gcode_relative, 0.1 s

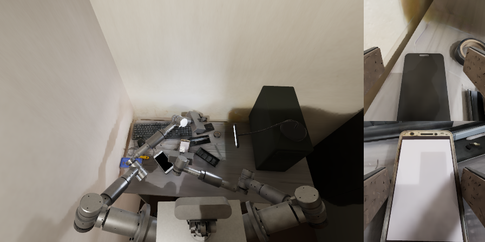R 449 53 34, 73 -13 -67, -18 -98 0, 67. L 631 -123 62, 23 -75 -62, -95 -30 0, 78. Camera -84 43 1230, 54 1 -84, -2 -100 -3

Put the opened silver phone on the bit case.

T1 G91 G1 X0.4 Y0.3 Z5.7 A0.0 B0.0 C0.0 S57.5
T2 G91 G1 X0.0 Y0.0 Z0.0 A0.0 B0.0 C0.0 S78.0
